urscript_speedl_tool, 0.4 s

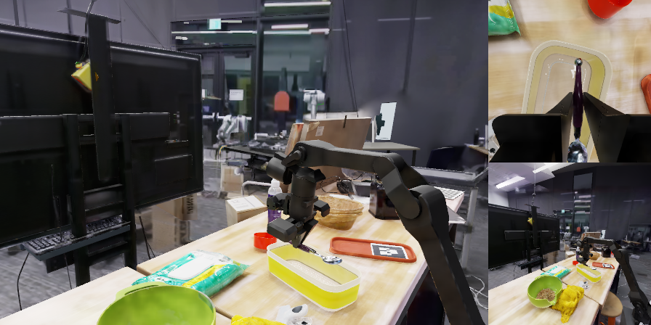R 138 345 784, -2 97 22, 69 -15 71, 10. Camera 432, 0 18 98, 100 -1 0

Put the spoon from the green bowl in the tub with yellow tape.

speedl(in_tool([-0.015, -0.009, 0.104, 0.00, -0.01, 0.00]), a=5)
rq_move(255)
